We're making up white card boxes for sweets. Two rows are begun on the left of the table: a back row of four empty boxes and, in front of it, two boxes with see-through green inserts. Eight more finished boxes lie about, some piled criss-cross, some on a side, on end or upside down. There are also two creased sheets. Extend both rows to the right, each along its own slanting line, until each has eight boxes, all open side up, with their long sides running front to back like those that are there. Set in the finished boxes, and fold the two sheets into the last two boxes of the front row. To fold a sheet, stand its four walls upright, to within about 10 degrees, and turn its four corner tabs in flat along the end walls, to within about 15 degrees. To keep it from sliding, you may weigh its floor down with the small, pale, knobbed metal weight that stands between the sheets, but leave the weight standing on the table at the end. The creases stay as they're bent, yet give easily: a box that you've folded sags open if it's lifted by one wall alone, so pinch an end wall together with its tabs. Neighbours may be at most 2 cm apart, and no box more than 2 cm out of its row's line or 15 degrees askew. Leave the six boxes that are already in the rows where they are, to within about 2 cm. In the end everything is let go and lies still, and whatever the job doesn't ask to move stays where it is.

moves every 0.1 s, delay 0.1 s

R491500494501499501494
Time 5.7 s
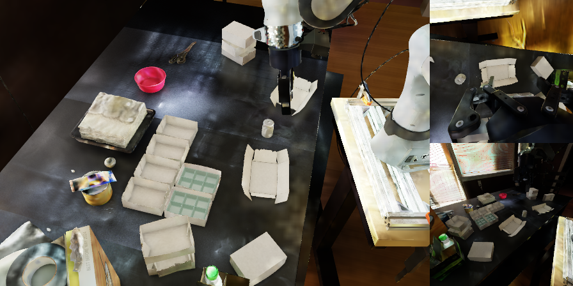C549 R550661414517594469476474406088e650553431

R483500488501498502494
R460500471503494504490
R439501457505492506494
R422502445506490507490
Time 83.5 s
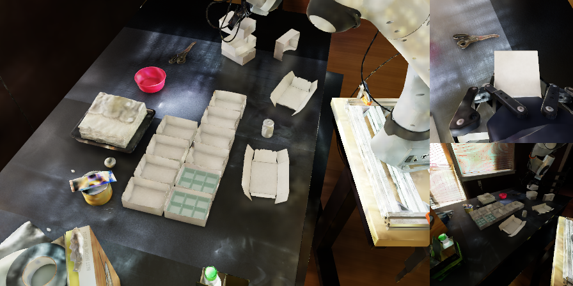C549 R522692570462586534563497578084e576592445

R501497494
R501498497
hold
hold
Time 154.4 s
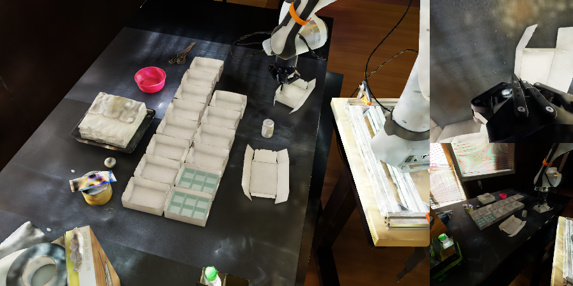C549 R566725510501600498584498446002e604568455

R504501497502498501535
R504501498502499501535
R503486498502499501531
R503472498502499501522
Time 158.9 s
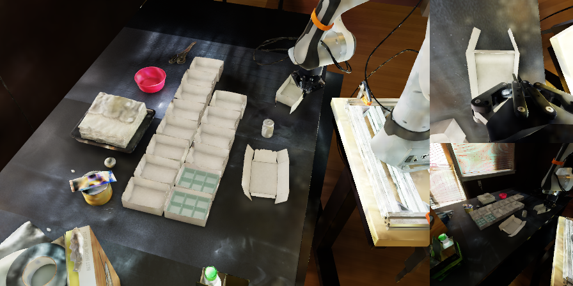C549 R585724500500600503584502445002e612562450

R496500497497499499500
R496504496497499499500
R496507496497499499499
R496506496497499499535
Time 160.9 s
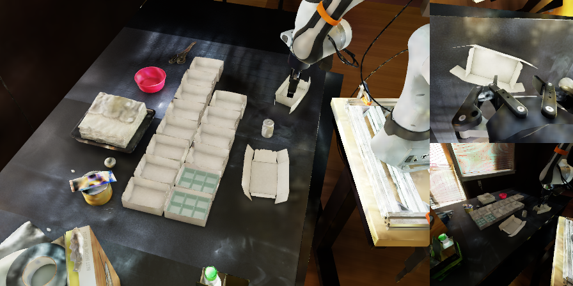C549 R570713492497600501463499407077e619557441

R476506497498565496500
R481506498498551496500
R485505500499539496500
R491505502499523497500
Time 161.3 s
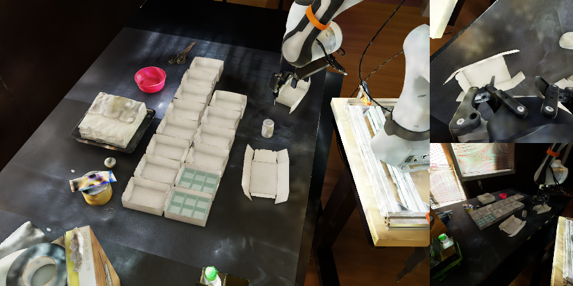C549 R563714490497600501416498446083e614559437

R495504503499512497500
R498504503499505497500
R498503503498502497500
R498503502498501497500
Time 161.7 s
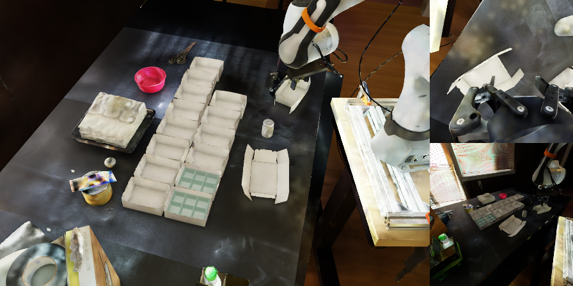C549 R562714490498600502409498458083e611560436

R498503501498500497500
R498503502
R499503502
R499502501
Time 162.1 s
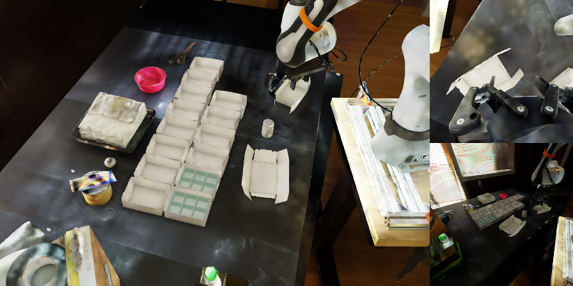C549 R562715490499600500409499459083e610560436

hold
hold
hold
hold
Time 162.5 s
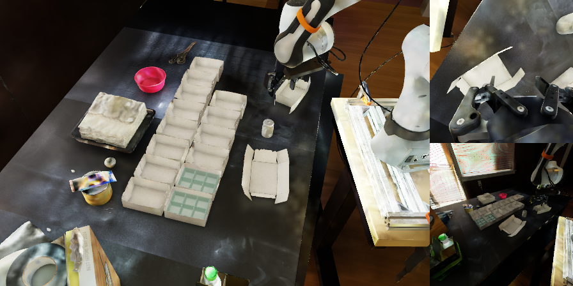C549 R562715491501600500409501459083e608561435

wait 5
R500501498
R500502497
R501505497500499501500
R502508498
R503525501
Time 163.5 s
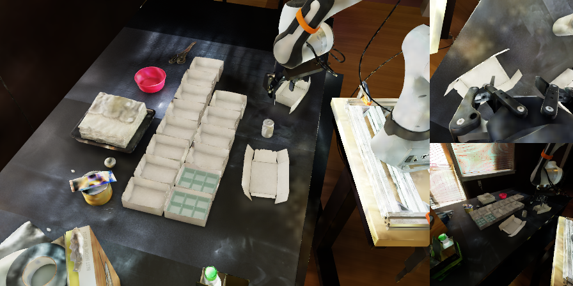C549 R561716489500600499409499459083e607561435

R505541505
R506544509503498499500
R506541512504498498500
R503528513504498498500
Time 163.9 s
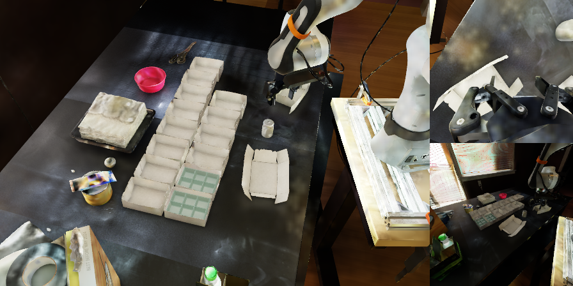C549 R561724486498600497409497459083e602565437

R501517512504498499500
R501506511503504499483
R504499509503510500483
R506496508503509500470
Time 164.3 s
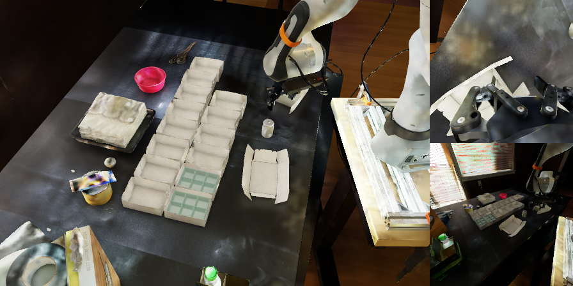C549 R562729487500600498408499460075e596569438

R508494507503506500480
R509494506502490500469
R510493505502475500479
R510493505502462500470
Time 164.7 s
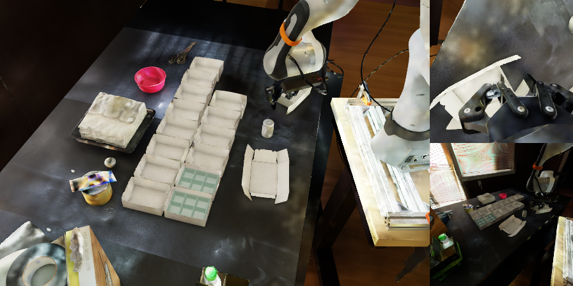C549 R562728488500600498408499461046e596568438

R511493506502456500477
R511494507502458501476
R512495507502461501486
R513495506502473501485
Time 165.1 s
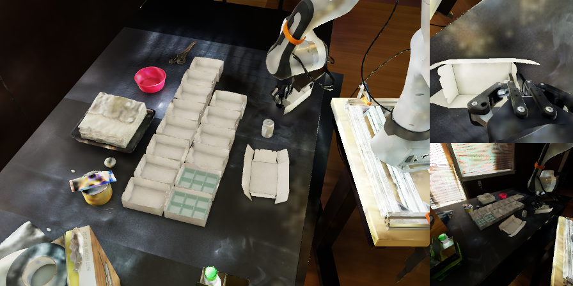C549 R563728489501600498430499428012e598567440

R513496506502484501492
R511496504502491501494
R508496503502495501500
R507496503502496501535
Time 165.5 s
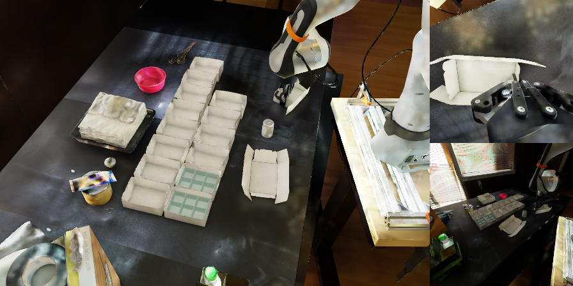C549 R565728490501600498442498418002e600567442

R506496503503497501535
R506484503503497501531
R506471503503497501522
R506459502502499501516
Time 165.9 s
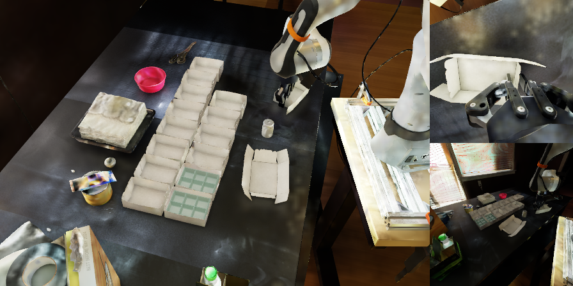C549 R566726491501600499445499417028e602566442

R504452497500500501507
R506465487498492501522
R508480481497484501520
R513494475497468500536
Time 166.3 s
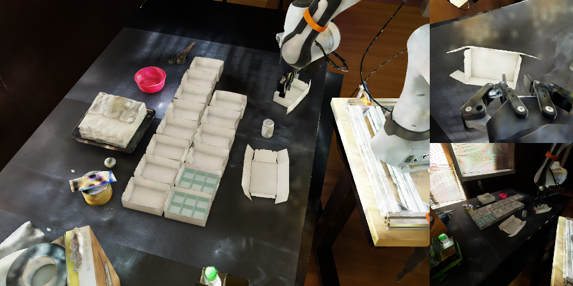C549 R566715493500600502450501414048e612560440

R516502474498454499528
R514503478499457499526
R511502483500464500517
R507500492501477501508
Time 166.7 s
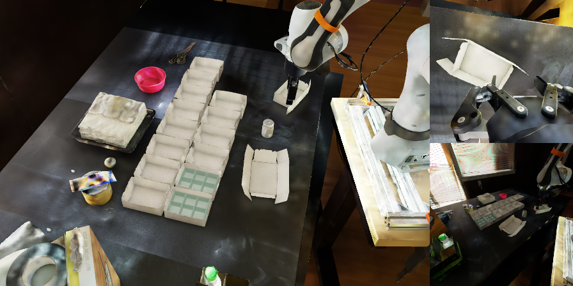C549 R569716485501600499486499401083e617558440

R504499498501487502500
R502498501501494502500
R502498503501497502500
R501498503
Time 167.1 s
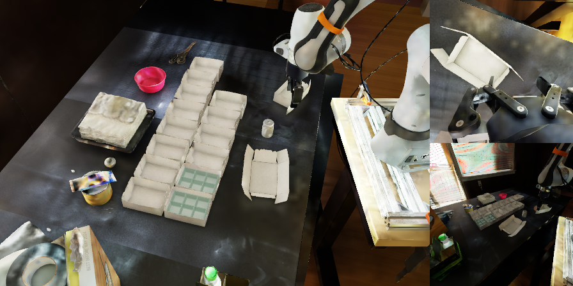C549 R570716483502600499500499400087e618557440

R501498503
R501498502
R501499501
hold
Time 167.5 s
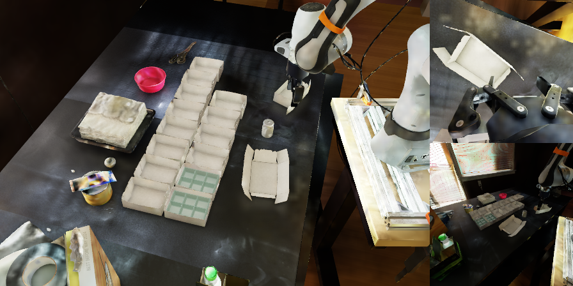C549 R570715484500600499501499400087e619557440

hold
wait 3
R497502500500503500500
R494503500500506500500
R493507499500508500500
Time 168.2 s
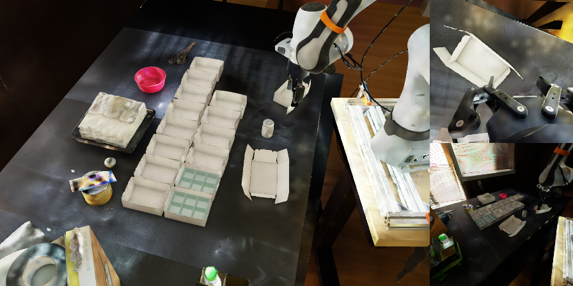C549 R570715484500600500501500400087e619557440

R492510500500509499500
R493527501501507499500
R495543503501505498500
R497548505501502497500
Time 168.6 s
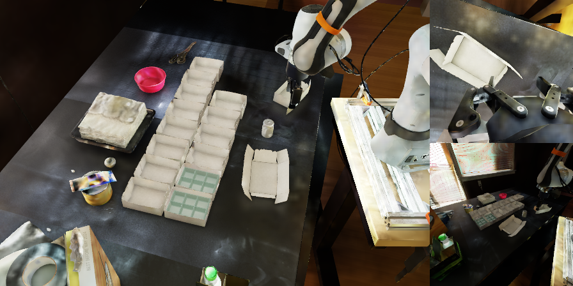C549 R569717482497600499494499400087e616558440

R499547507501501496500
R498535507501500497500
R496523506
R493511506500495499487
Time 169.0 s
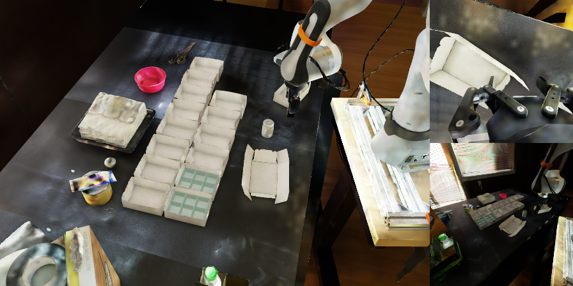C549 R570727483499600500494500400087e605564443

R491504506499489499487
R490500506499489499475
R491499507499492499485
R494498507498510499466
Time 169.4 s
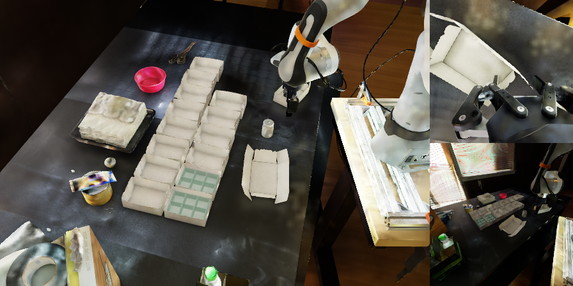C549 R568728485499600501502501400069e603565444

R494498506498526499476
R495498504497539499469
R494499500497547499479
R494500499497547499476
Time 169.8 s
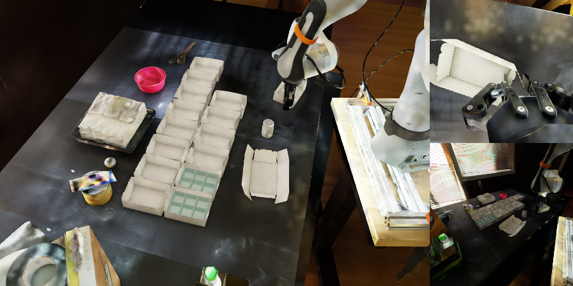C549 R568726488499600502480502402032e603565443

R494502500497546499486
R495503503497532499476
R495505506497520499484
R496506505498510499488
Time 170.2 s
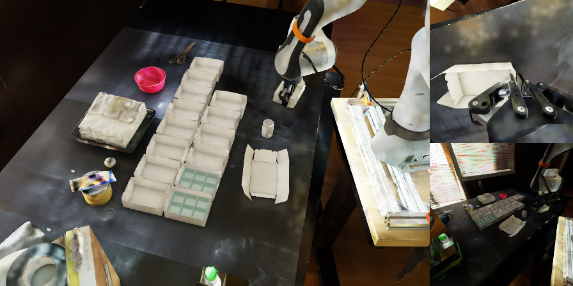C549 R567725489499600502444501417009e603565441

R496506503498506498494
R496507500498505498500
R496507499498504498500
R495497498498503498534
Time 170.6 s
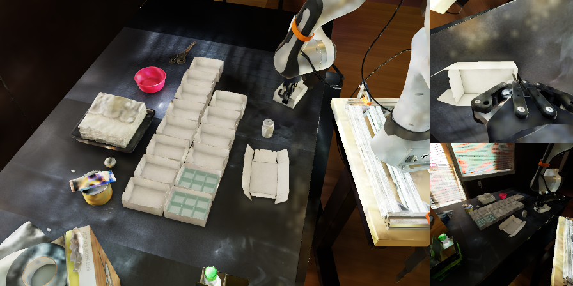C549 R567725491498600502441501420002e603565441

R495488498498503498534
R496472498498502498531
R496458496498501499522
R501464500497497501527
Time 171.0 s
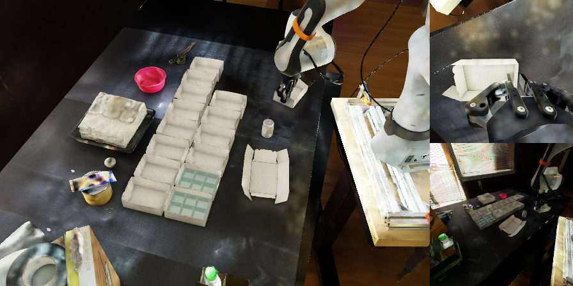C549 R567721492501600503440503420028e604563439

R508475503496494502518
R523489521496483501524
R535497542497472500516
R542501559498465499528
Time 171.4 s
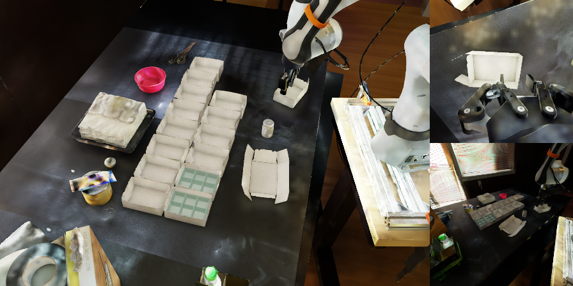C549 R569714497500600502448502415055e613560440

R542502567498461499521
R531502556498468499514
R519503543498474499505
R506505523498484499500
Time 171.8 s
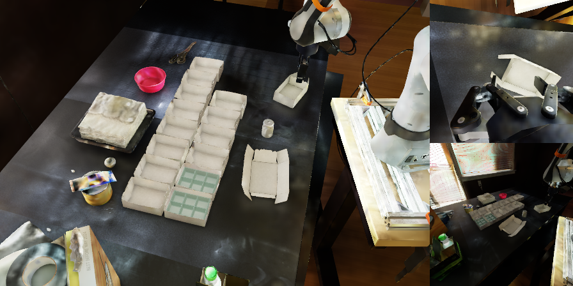C549 R583714515499600502479501402081e615560447

R497506509498491499500
R493506501498495499500
R493505499498497499500
R494503500
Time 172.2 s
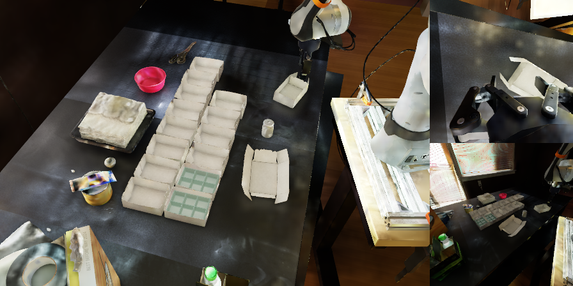C549 R585714519500600501489501401082e614561450

R496502501
R497502501
R498502501
hold
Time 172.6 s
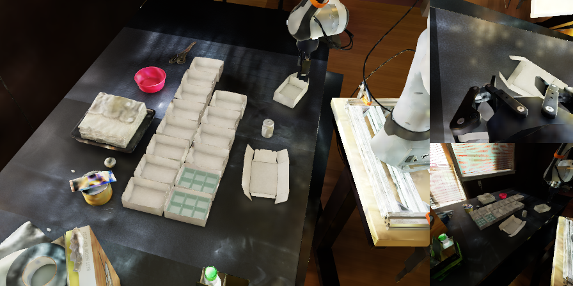C549 R584715519500600500491500400082e613562450

hold
hold
hold
hold
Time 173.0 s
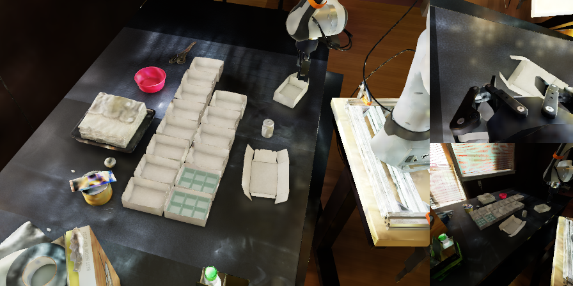C549 R583715520501600500491500400082e611562450

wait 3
R499500502
R498502506500498501500
R497505508
R498508509500497500500
R499525507
R500541505
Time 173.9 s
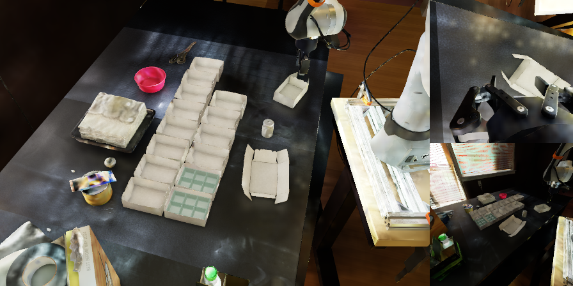C549 R583716521499600499493499400082e610564452

R501544504
R503542507502500497500
R503528508503500497500
R502516509504500498500
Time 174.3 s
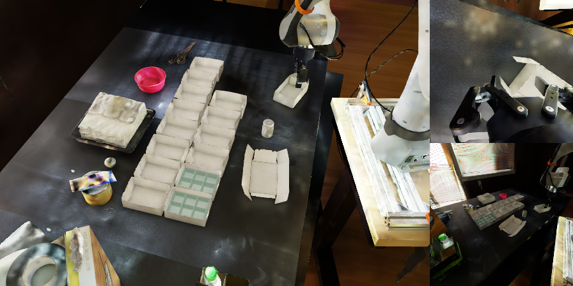C549 R582727520499600496493496400082e604569457

R502504507504494499485
R503498504504488500485
R505494502503489500473
R506492500503492500482
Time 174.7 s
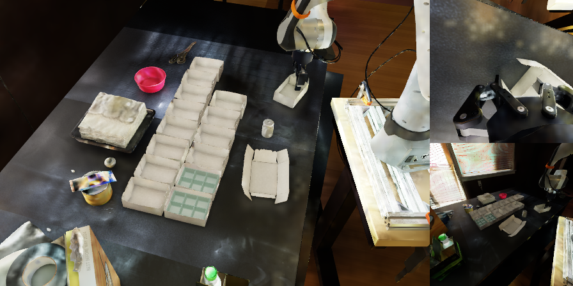C549 R582729520500600497499497400068e602571459

R505491498503509500466
R505490496503524500475
R505491494502537499472
R504492493502543499481
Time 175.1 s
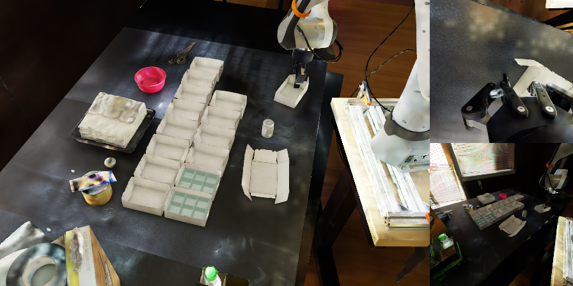C549 R582728521499600498490497401035e602571458

R503494492502543498480
R502495490502541499489
R503496489501529499481
R505497488501517498490
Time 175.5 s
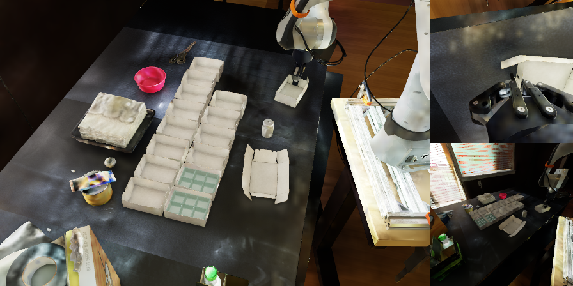C549 R581727520499600499451498413010e601570455

R506498491501509498491
R507497494501505499500
R507497495501503499530
R507498495501503499530
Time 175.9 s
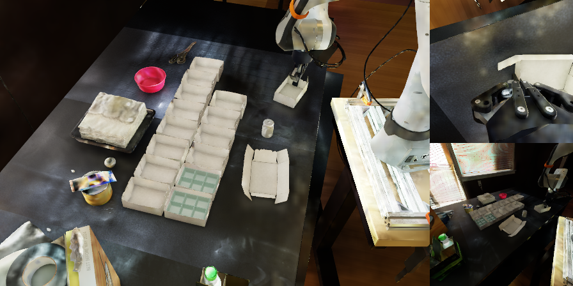C549 R581727518499600499444498417004e600570454

R507487496501503499531
R506477496501503499522
R504462496501501499513
R502451493
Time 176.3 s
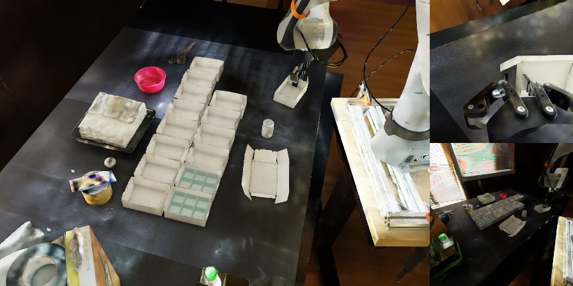C549 R583725519500600500442500418035e601569452

R504460491500508501518
R506474489499516502518
R513489489499531502533
R519498492499542500524
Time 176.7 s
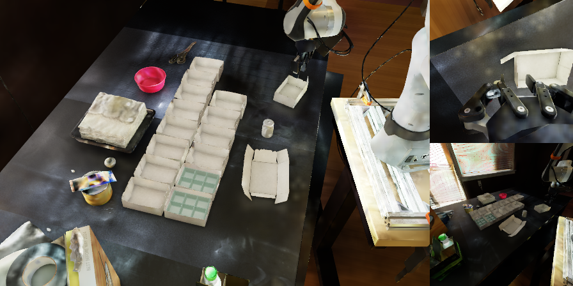C549 R583715519500600501435500424054e608563447

R518501495499540500522
R514501496500534500514
R508501498500522500505
R504500498500512499500
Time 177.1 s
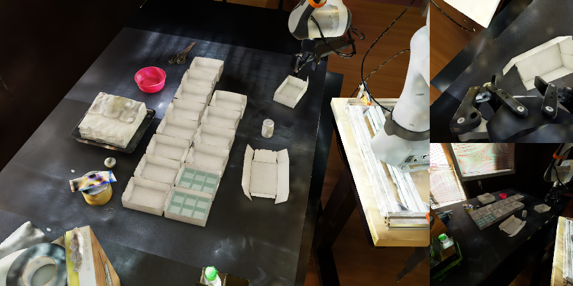C549 R588715518499600499412499453081e610562446

R502500499501506499500
R502500499501504499500
R502500499
R502500500
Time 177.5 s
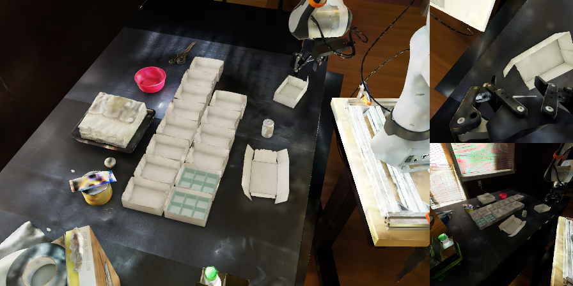C549 R588715517499600499409499459081e610562446

hold
hold
hold
hold
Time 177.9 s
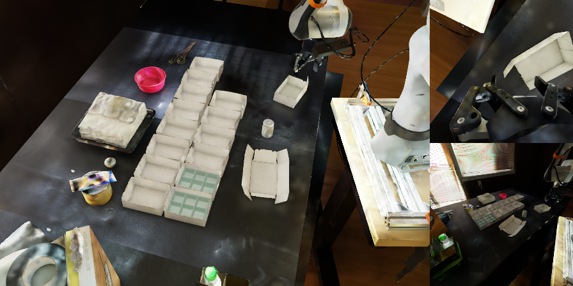C549 R588715517499600499408499461081e609562445

hold
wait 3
R499501502501498500500
R498503502500496500500
R498507501500496500500
